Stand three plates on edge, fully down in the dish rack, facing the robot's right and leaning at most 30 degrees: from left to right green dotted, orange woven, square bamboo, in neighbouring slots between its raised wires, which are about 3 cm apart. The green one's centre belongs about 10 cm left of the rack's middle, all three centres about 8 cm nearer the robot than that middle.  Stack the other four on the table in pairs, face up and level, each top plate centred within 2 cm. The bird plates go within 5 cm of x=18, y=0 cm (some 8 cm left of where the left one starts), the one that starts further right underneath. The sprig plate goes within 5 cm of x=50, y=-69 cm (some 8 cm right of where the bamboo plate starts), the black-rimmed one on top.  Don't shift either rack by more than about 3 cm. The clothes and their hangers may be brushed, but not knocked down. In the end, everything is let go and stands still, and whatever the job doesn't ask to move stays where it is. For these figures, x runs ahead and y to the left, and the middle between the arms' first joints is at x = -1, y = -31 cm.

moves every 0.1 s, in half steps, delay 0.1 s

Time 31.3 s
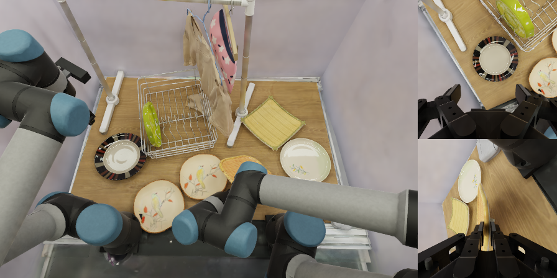C561 R526706311556566550465573442010 L400660359495600508585509448085

R496492500
R498496501
R498496501
R498496501
R498496501
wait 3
R482488505501510513490
R437458519503534546490
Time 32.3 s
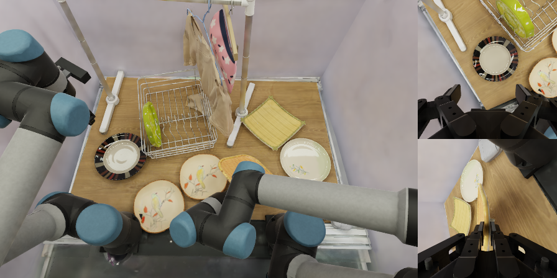C561 R525704311556566550466574442010 L400660359495600508585509448085

R379406541508564590490
R340344566509584621491
R336296584510584630491
R366284583508568615490
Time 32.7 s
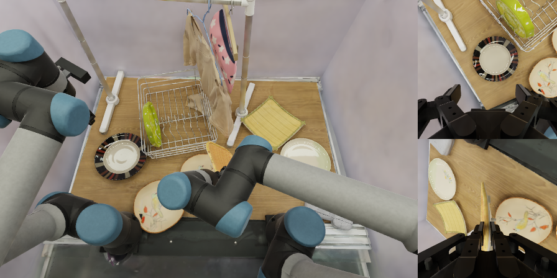C561 R504685319529588537414541469010 L400660359495600508585509448085

R415334557508544578490
R462416526503520537490
R490480506501506511490
hold
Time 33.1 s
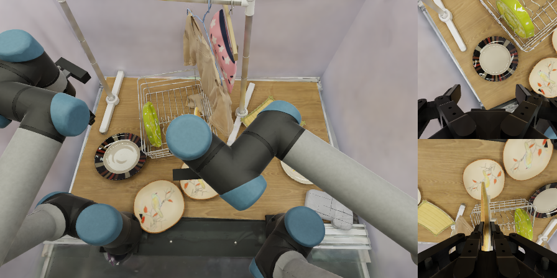C561 R489659328498593537400499495010 L400660359495600508585509448085

hold
hold
hold
R481504515497496502490
R436510557489490513490
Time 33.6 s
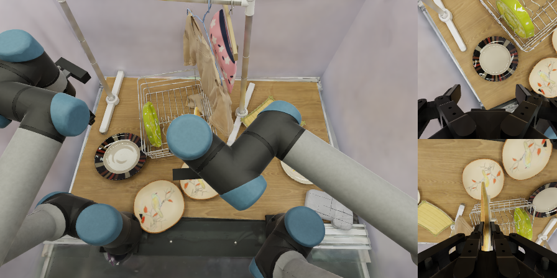C561 R489659329497593537400499495010 L400660359495600508585509448085

R382518620483482523490
R350524677481476536491
R355528709488472539491
R386526701494474538491
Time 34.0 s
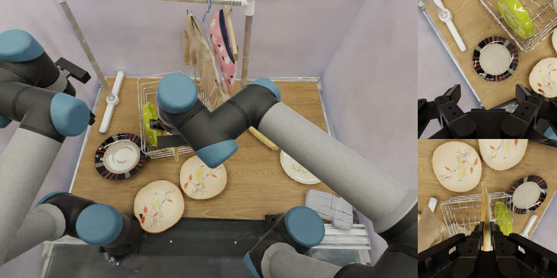C561 R469662351479594527403482484010 L400660359495600508585509448085

R431520645499482526491
R472508569500492512491
R492502518
hold
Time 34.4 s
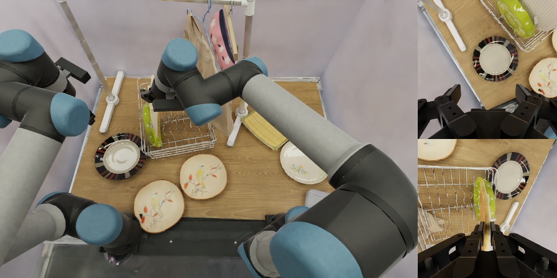C561 R457665374463590523408468475010 L400660359495600508585509448085

hold
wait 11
R498508501505502501490
R497516499510504501490
R495526499514508501490
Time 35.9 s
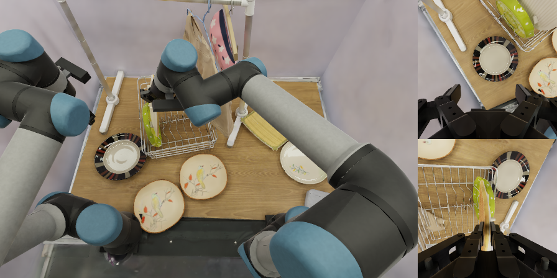C561 R456666375462589526408468475010 L400660359495600508585509448085

R495528496516510500490
R495530496519510501490
R496532498518510499490
R499532498513508499490
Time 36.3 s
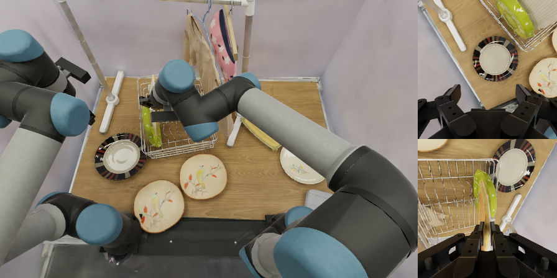C561 R455670374463586536407470477010 L400660359495600508585509448085

R501532497511508499490
R503528498506504499490
R503528498
R506528499
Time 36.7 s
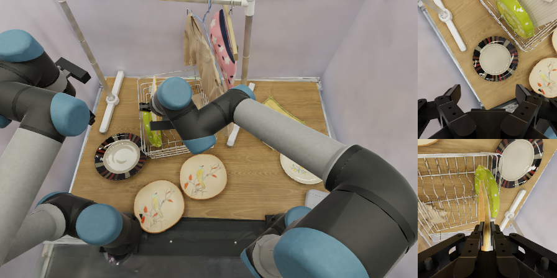C561 R454675374465583543407472478010 L400660359495600508585509448085

R509528500
R509530500
R510532501500500496490
R509536500
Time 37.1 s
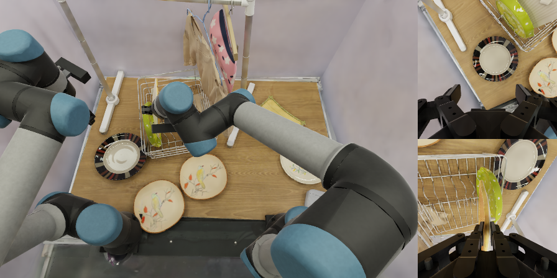C561 R455679374465583543406472478010 L400660359495600508585509448085

R510536501
R506538499501500493490
R502536499501500490490
R494534497502500487490
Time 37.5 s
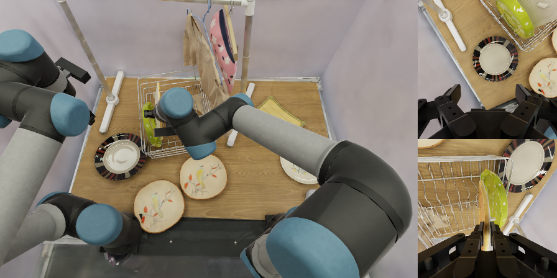C561 R456685374469584544405476478010 L400660359495600508585509448085

R489530497502502487490
R487526498502502487490
R489524497502502487490
R492518498501500490490
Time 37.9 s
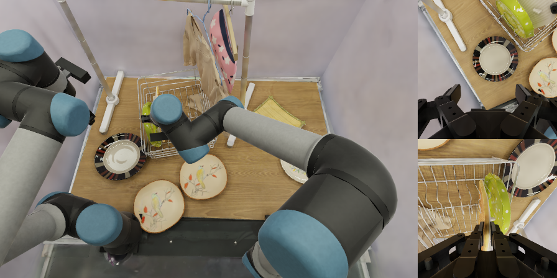C561 R454690374474586545404483478010 L400660359495600508585509448085

R492516498500500491490
R498510501500500496514
R503506501501500497509
R511502503500500500522
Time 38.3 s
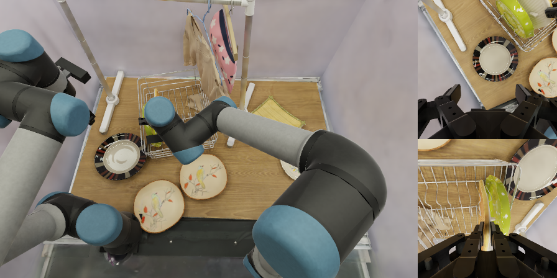C561 R452692374478586545403487478014 L400660359495600508585509448085

R514502501499500498513
R513502499499502498518
R510500497499502498510
R509492492500502500506
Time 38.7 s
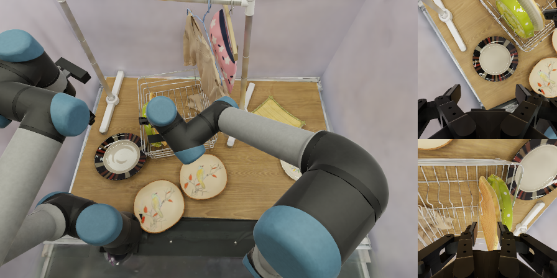C561 R453692374478586545403487478035 L400660359495600508585509448085

R510486490
R511480487
R510480485
R510476485
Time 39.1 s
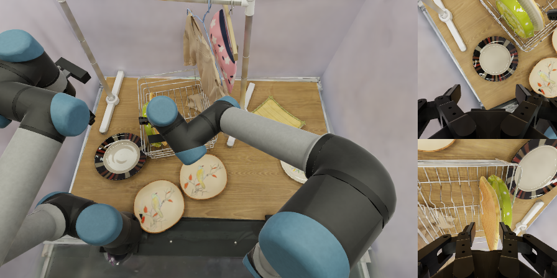C561 R454689372478586545403487478038 L400660359495600508585509448085

R510474485
R510472490
R508472491
R507472492
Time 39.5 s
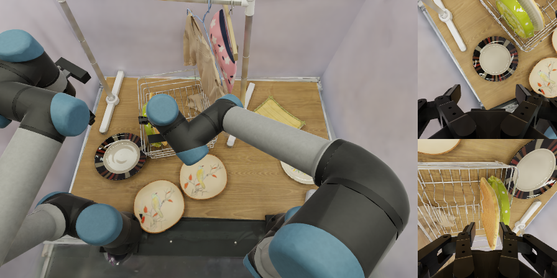C561 R455684370478586545403487478038 L400660359495600508585509448085

R507472492
R506480494
R503490498
hold
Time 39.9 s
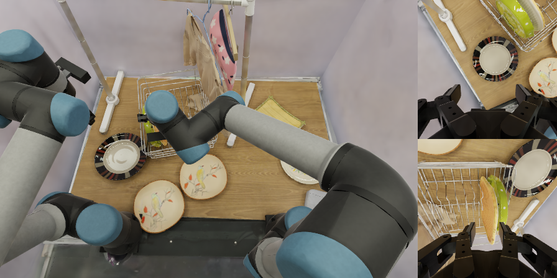C561 R456680369478586545403487478038 L400660359495600508585509448085

hold
R504502500
R504502500
R504502500
hold
R513506499496498498500
R542516501490496494500
R584532498480492489500
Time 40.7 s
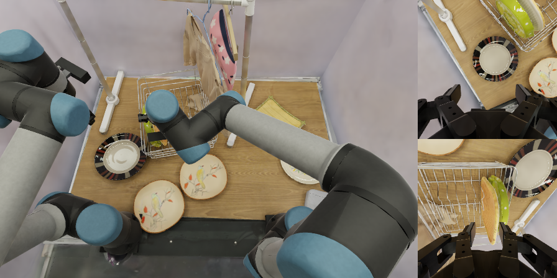C561 R458681369479588543403488477038 L400660359495600508585509448085

R624548487468490488500
R651558469460488491500
R660562446453488499500
R654560424449488508500
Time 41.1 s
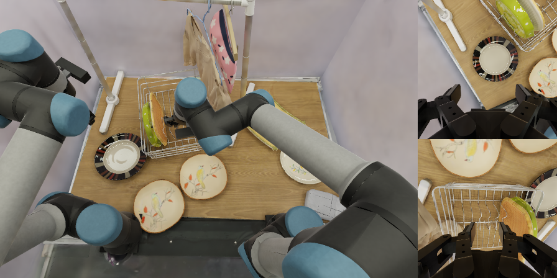C561 R484690365483596521404488474038 L400660359495600508585509448085

R635554405449490520500
R609544396453492531500
R578534398461498541500
R549524408470504545500
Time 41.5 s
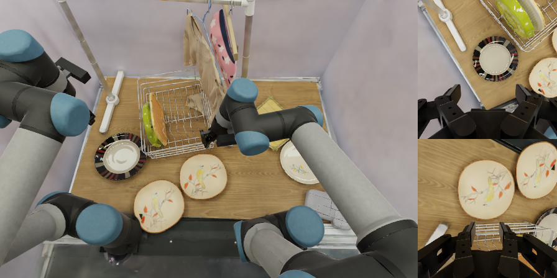C561 R504698349470595493408469475038 L400660359495600508585509448085

R524518424479508544500
R510510444487510542500
R499506466494510533500
R496502481497508523500
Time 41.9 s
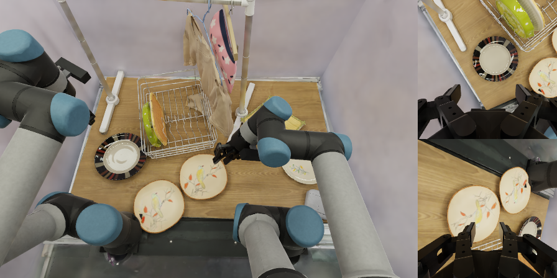C561 R509701335443581484421441485038 L400660359495600508585509448085

R496502493499502510500
hold
hold
hold
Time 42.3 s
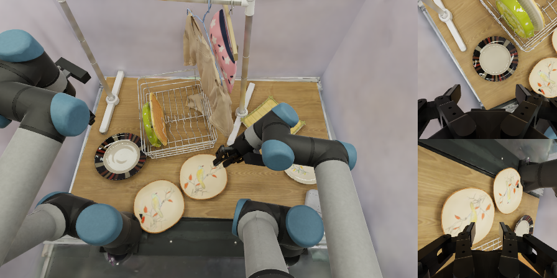C561 R508701334440578484423438486038 L400660359495600508585509448085

hold
R501498506502498499500
R513492523505492497500
R528482549510484494500
R546476577514474492500
R562474605516464488500
